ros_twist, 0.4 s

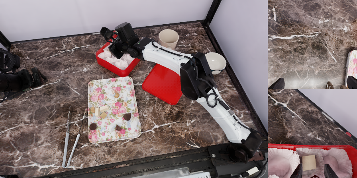R 578 12 65, 66 47 -58, 68 -70 21, 34. L 359 331 141, 44 -21 -88, 14 -95 29, 95. Camera -35 4 716, 48 -8 -88, -16 -99 0

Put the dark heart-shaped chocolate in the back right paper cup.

right_twist: {linear: {x: -0.191, y: -0.042, z: 0.118}, angular: {x: -0.21, y: 0.17, z: 0.30}}
right_gripper: {position: 0.036}
left_twist: {linear: {x: 0.000, y: 0.000, z: 0.000}, angular: {x: 0.00, y: 0.00, z: 0.00}}
left_gripper: {position: 0.095}
